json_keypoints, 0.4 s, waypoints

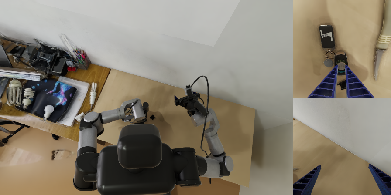R 440 -312 197, 79 22 -58, 27 -96 0, 103. L 315 -21 31, 0 0 -100, 99 12 0, 19. Camera 14 -45 1299, 35 -2 -94, -6 -100 0
{"right": {"points": [345.4, -338.7, 266.3, 423.0, -252.8, 197.0, 456.7, -371.5, 197.6]}, "left": {"points": [314.9, -20.7, 151.1, 334.1, -18.3, 31.1, 295.8, -23.0, 31.1]}}

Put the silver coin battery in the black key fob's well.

{"left": {"points": [314.4, -20.3, 144.9, 339.6, -17.0, 24.9, 289.1, -23.4, 25.0]}}
